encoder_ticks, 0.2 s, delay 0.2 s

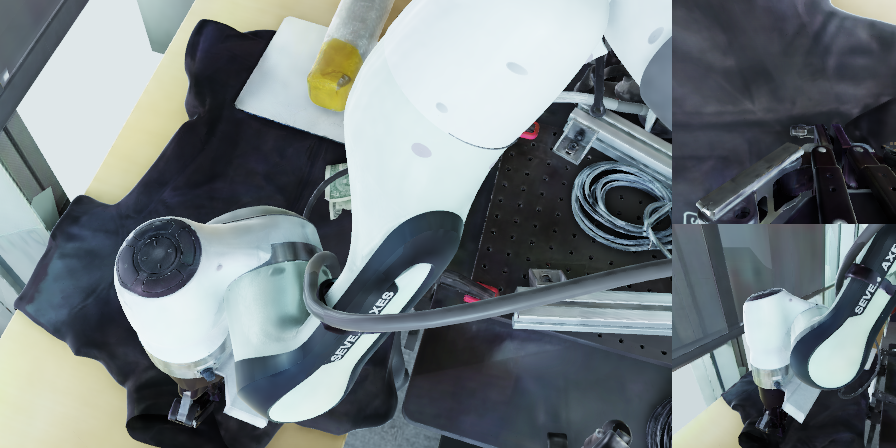R joints 33 45 1 -103 -1 149 32, 535 366 51, 1 2 -100, -5 100 2, 9. Camera 307 564 940, 17 -45 -88, -94 -35 0
2426,2561,2061,880,2039,3744,2409,9

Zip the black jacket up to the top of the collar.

2453,2591,2050,930,2035,3711,2448,0
